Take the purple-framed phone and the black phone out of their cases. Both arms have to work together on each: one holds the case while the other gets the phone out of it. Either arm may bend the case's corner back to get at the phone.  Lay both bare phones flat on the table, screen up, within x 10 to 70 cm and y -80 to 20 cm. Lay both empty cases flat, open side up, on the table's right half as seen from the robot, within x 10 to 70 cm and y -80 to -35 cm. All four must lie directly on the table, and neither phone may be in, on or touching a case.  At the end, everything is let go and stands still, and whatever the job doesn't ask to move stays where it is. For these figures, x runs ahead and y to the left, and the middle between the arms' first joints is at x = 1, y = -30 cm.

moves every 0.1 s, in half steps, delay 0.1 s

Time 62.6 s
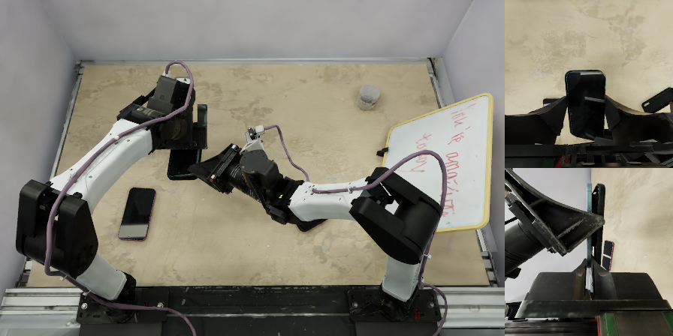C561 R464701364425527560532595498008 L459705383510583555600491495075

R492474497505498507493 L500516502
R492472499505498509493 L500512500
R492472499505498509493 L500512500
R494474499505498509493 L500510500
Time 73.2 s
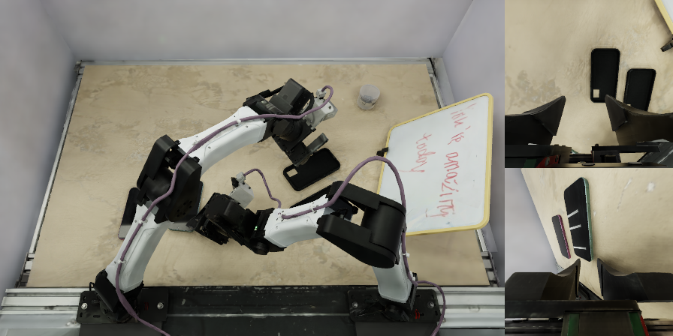C561 R464734341442566549566573480034 L527722390548583528552499414087

R547474458489500494500 L485478480496506499500
R536472461490500497500 L485478482
R525478467492498497500 L485478482
R524486473493500495500 L486478486
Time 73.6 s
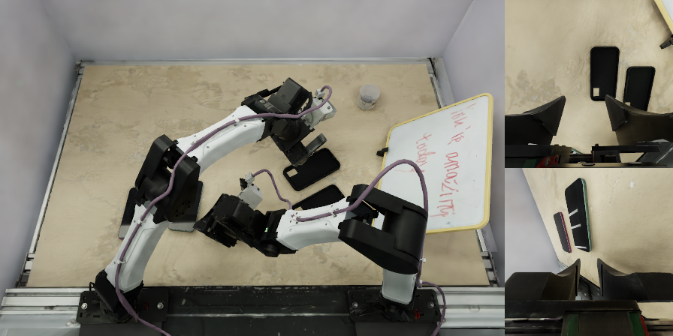C561 R468730338443566548566572479034 L527721390548584527551499414087

R522490477491500493500 L491484493
R522488477491500493500 L494496497
R522484477493500495500 L496508497
R519480479493500495500 L498514498
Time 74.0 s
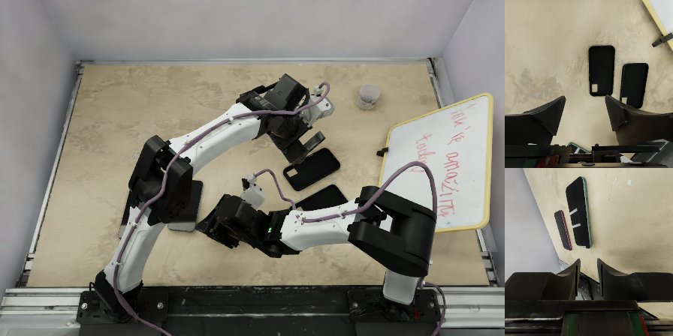C561 R470728337443567547566572478034 L525717388549583526549498413087

R519480479493500495500 L500510500
R519488481493500495500 L502508502
R517492480493500495500 L502508502
R513494482495500495500 L502508502
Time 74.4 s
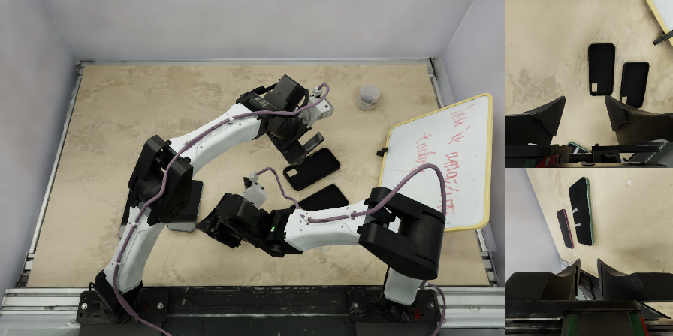C561 R471725336443567547566572478034 L525718388549584525549497413087

R513496482495500495500 L502506502
R513496484494500497500 L502506502
R512496486494500497500 L502506502
R512496488494500497500 L502506502
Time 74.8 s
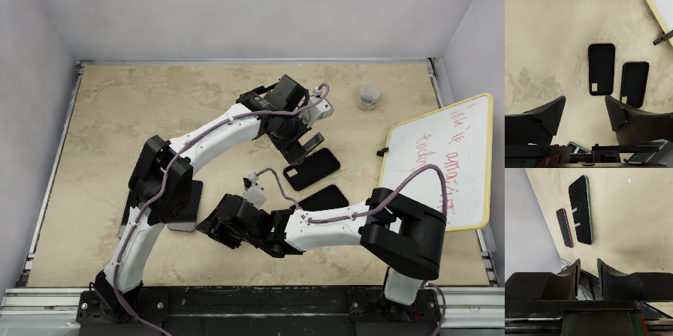C561 R471725335443567547567571479034 L525718388549584525549497413087

R512496488494500497500 L502506502
R512498488494500497500 L502506502
R510502489 L502506502
R505508491 L500506502
